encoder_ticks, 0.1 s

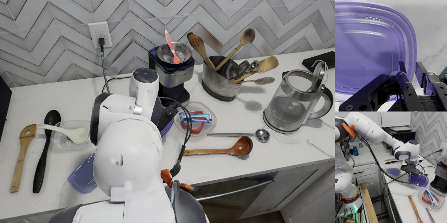R joints -16 -3 2 -130 13 135 -58, 535 -97 69, 14 12 -98, -59 81 1, 21. Camera -1 -39 865, 59 -20 -78, -31 -95 0
1871,2016,2076,564,2195,3587,1384,21

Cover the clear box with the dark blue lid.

1835,1923,2045,527,2179,3537,1407,0
